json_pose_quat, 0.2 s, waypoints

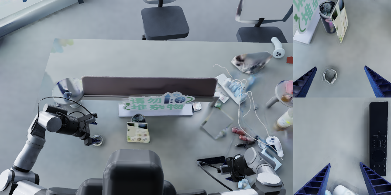R 209 -521 44, -5 29 -96, 99 16 -1, 63. L 375 188 226, 13 -65 -75, -95 -30 10, 102. Camera -23 -46 1301, 49 -2 -87, 0 -100 2
{"right": {"position": [0.209, -0.521, 0.044], "rotation": [0.115, -0.642, -0.752, -0.095], "gripper": 0.063}, "left": {"position": [0.375, 0.188, 0.226], "rotation": [0.242, 0.766, -0.538, 0.254], "gripper": 0.102}}

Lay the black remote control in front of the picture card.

{"right": {"position": [0.251, -0.531, 0.045], "rotation": [0.110, -0.645, -0.750, -0.099], "gripper": 0.062}, "left": {"rotation": [0.247, 0.763, -0.542, 0.252], "gripper": 0.103}}
